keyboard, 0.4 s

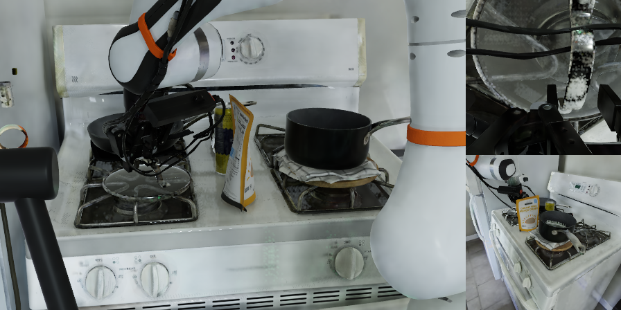R -181 421 1058, -20 96 20, -70 0 -71, 36. Camera 494, 0 36 93, 100 0 0

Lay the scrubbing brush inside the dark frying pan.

> r3 x1
